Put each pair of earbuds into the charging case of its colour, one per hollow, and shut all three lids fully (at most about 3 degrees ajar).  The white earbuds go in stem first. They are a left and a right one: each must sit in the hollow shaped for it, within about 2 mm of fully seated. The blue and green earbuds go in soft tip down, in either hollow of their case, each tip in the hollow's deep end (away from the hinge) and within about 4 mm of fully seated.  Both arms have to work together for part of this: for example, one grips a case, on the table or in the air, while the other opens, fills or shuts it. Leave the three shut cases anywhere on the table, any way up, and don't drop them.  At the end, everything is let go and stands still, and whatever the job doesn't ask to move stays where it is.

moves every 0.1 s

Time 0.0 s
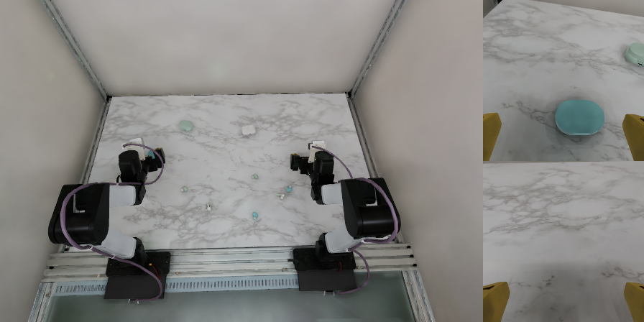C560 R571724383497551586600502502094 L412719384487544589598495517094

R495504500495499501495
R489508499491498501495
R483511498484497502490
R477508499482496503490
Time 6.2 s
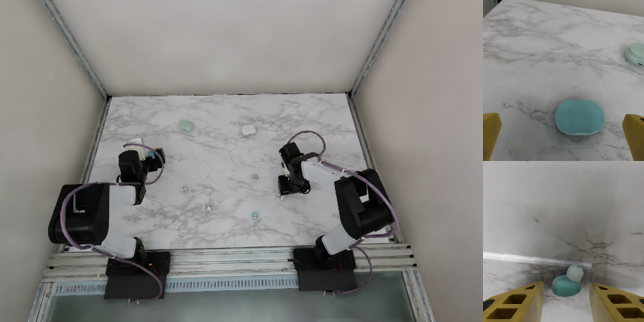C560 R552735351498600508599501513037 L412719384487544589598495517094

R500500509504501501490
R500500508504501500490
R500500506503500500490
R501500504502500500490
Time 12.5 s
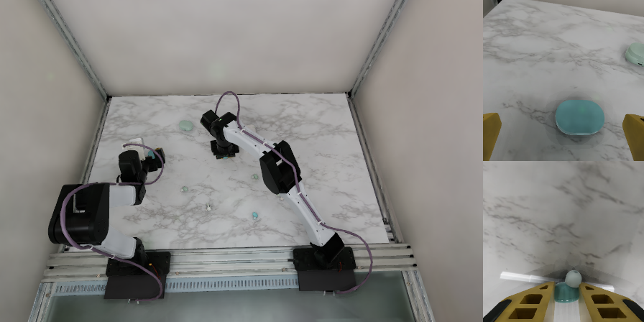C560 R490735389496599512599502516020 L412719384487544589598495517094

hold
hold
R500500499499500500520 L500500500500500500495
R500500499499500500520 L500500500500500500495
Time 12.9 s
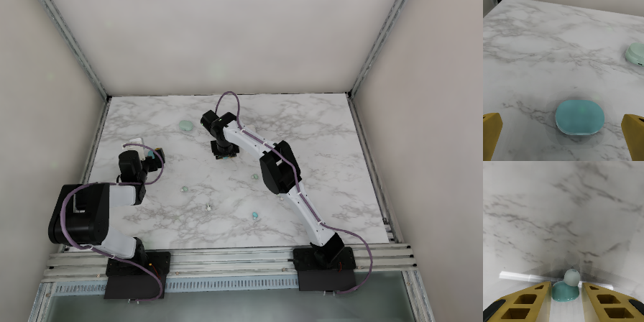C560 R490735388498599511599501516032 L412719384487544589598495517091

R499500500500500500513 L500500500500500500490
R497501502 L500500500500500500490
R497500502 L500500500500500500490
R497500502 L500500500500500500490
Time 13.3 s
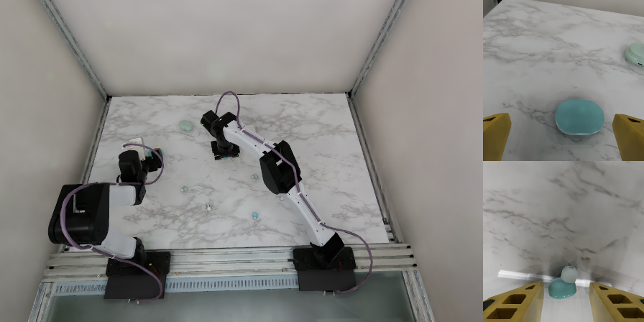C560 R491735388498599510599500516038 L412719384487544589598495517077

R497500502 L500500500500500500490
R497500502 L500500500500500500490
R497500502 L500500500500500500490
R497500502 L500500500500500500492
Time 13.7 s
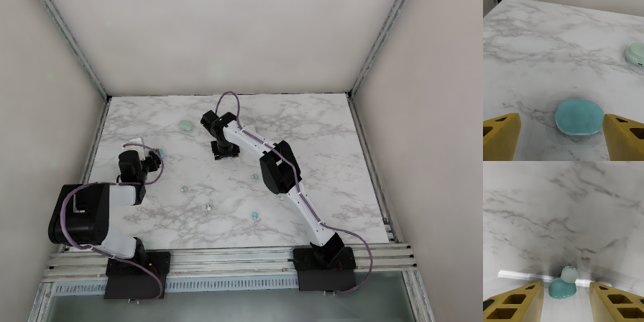C560 R491735388498599510599500516038 L412719384487544589598495517063

R497500502
R497500502
R498501502
R498500502
R499489500500499501500 L500503503497503503500
R499477498500498501500 L501507507493507506500
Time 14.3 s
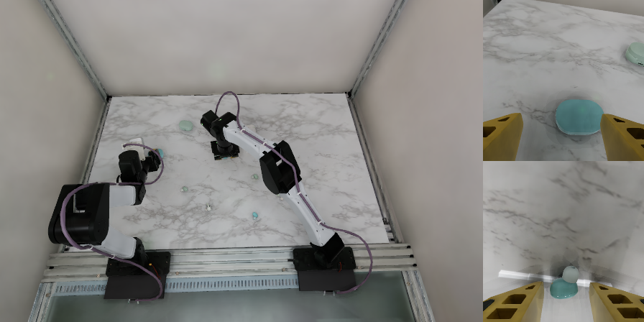C560 R490735388498599510599500516038 L412719384487544589598495517060

R503470493498490500500 L502511511489512509500
R509466489497483499500 L503513515486516512500
R516470483495476498500 L503515514484519513500
R518469482495473499500 L504519511482522514500
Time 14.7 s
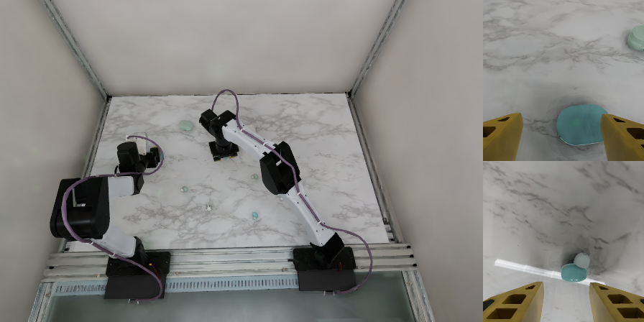C560 R489733385496600506596502529038 L412721389493553584600507504060

R520467481496471501500 L505520507481524513500
R520462481497470502500 L505520504480525512500
R519461482498470504500 L506519501481527510500
R518462485499470505500 L506518498481528509500
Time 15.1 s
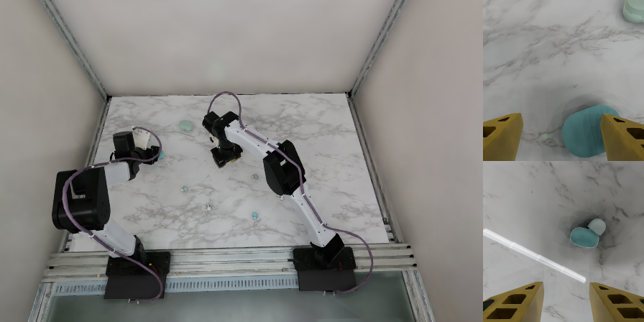C560 R492731379496600497584505554038 L411724393503566575597517481060

R520466484498470506500 L507516495482529507500
R520469484499471506500 L508514493482529505500
R519469483499471507500 L509511490484530503500
R517469484500470508500 L509509488484531501500
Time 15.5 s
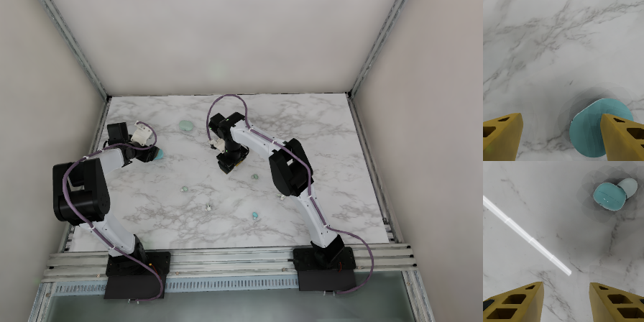C560 R497729373495599489567511573038 L411725395515576564588519456060

R515468485501470510500 L509506485485532498500
R515470485501470511500 L510502483486533496500
R516471484501471511500 L511497480488533493500
R515472484502471512500 L513494478489533491500
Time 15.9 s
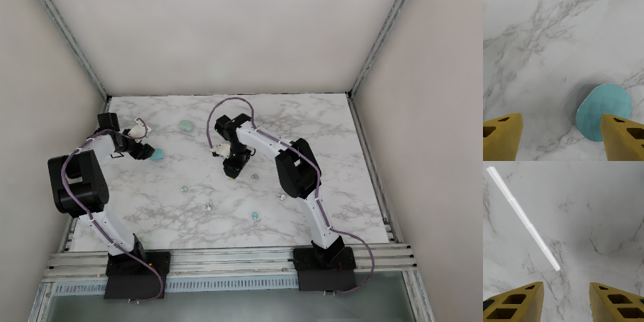C560 R500727367492598483545519587038 L410723395531581550573514433060

R515473482502471512500 L514491476491533488500
R515473481502471513500 L515489475493533486500
R514473481502471514500 L517501475494529484500
R515474480502471515500 L520513476495525484500
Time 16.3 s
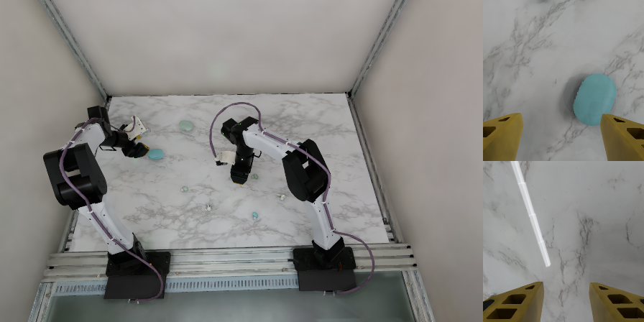C560 R504726360489597477519524595038 L410721394548579539553509416060

R515475480503471515500 L519515479495518486500
R515476478503471515500 L516509482496512489500
R514477478503471516500 L512498488498507491500
R514478477503472516500 L509494492498504493500
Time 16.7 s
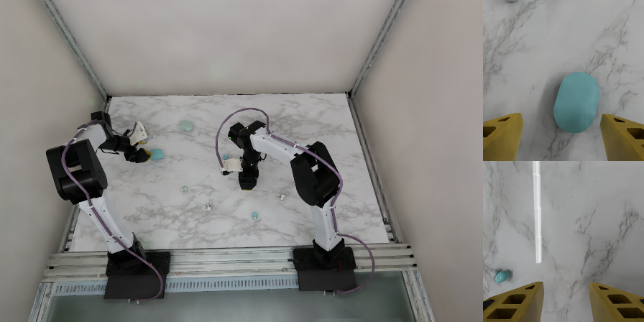C560 R508724354486595472491527596038 L413725391556577532544505410060

R514479476503472517500 L507495491497503493500
R514480476503472517500 L507496491497502494500
R514480475504473518500 L506497492497501494500
R514481474504473519500 L505499493497501496500
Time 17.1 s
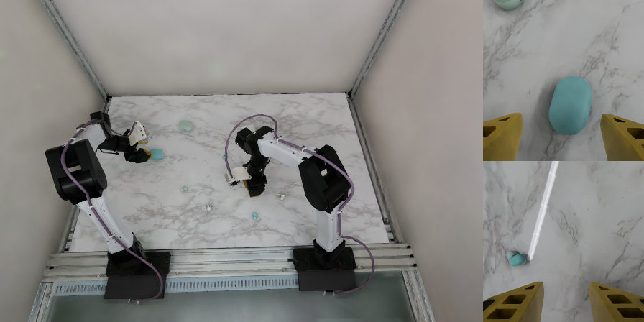C560 R511724346482593467465525590038 L414724390559575530542503409060

R514483473504473519500 L503500495497500497500
R512484474504473519500 L501501497
R512488473505474520500
R511491473505475520500 L499502500
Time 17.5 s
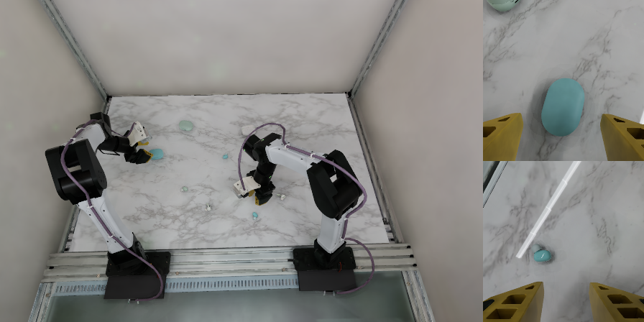C560 R515724338478590463441518579038 L415723389561574529542500409060

R509490480504481516500 L499502501
R505493487504486514500
R503496492504490511500
R504499491503493509500
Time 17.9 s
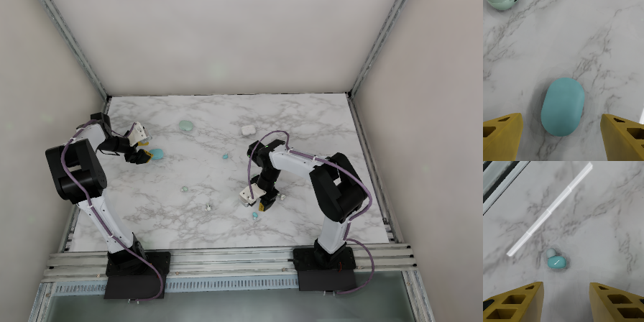C560 R516726334476589461430512570038 L415724389561574528542500409060

R503497492503495508500
R503496493503496508500
R503495493502496508500
R503495493502496507500
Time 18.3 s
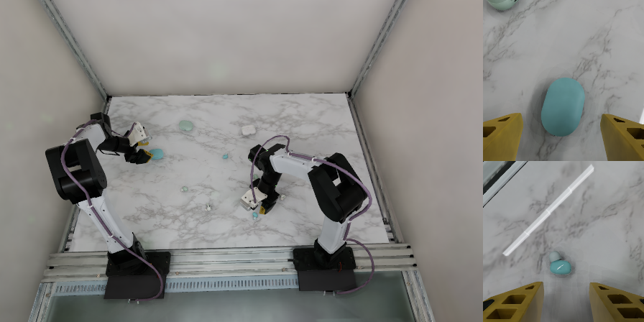C560 R516730332474588460427509568038 L415724389561574529542500409060

R502495494502496507500
R503494494502497506500
R503492494501497506500
R503490495501498505500
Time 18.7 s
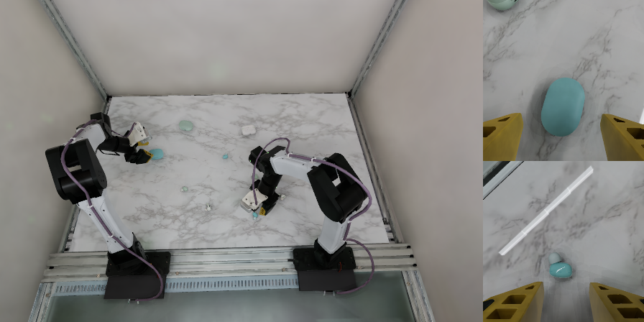C560 R516731332474588461426507566038 L415724389561574529542500409060

R503489495501498505500
R504489494500499504500
R504489494500499504500
R503489495500499503500
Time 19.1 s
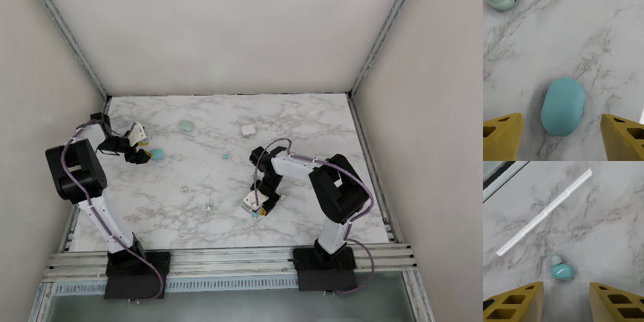C560 R516730332471588461425504566038 L415724389561574529542500409060

R503492497
R503496496
R504499495
R503500496
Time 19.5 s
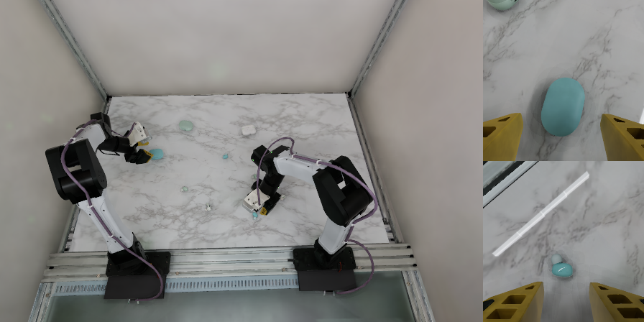C560 R517728331470587461424503565038 L415724389561574529542500409060

R502500497
hold
hold
hold
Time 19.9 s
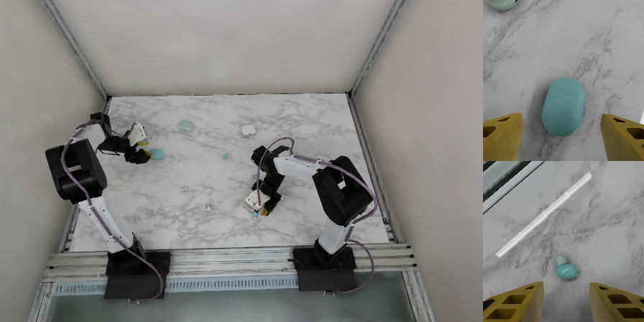C560 R517728331471587460424504565038 L415724389561574529542501409060

hold
R497508497500503500500 L501502500500505501500
R494515493500505500500 L502503501500509501500
R493514495500505500500 L503503499499508501500
R488513501502504502500 L507506493498513500500
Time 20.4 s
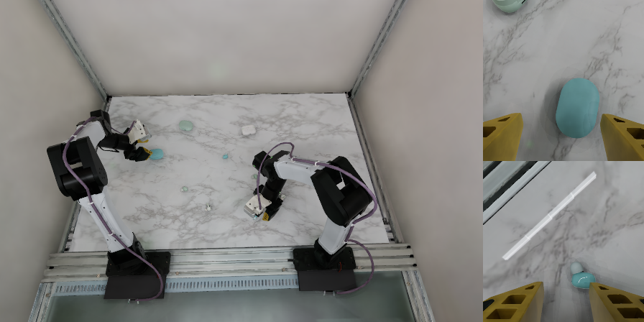C560 R519732327472586458426508567038 L414724392561574528538503408060

R485513505504503503500 L509507490497516500500
R487513503503502502500 L508506490497515500500
R490510503502502501500 L512508488497515499500
R491507505502502501500 L514507486497514499500
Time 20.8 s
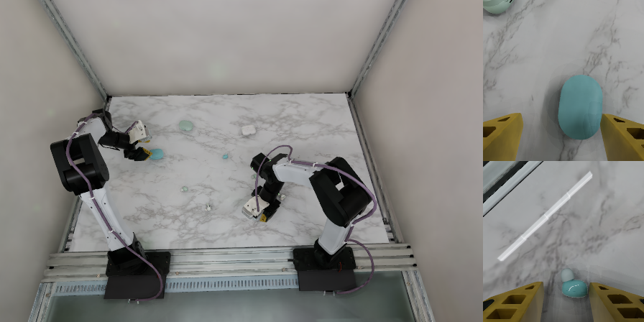C560 R517733327470587460426506567038 L413726393563574522530503405060

R493506505 L515508488497513499500
R493506504 L513506488497510499500
R494506503 L512506488497508499500
R495506503 L511506489497506499500
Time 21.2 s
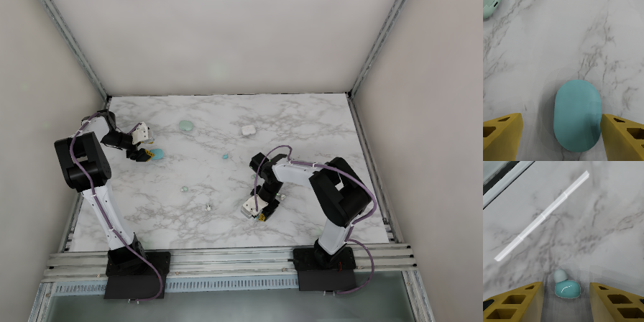C560 R516734328469587462427504568038 L416728393565574517522504402060

R497506501 L512507490497505499500
R499504500 L512507490496504499500
R500502499 L510506490497503499500
L508505490497503499500
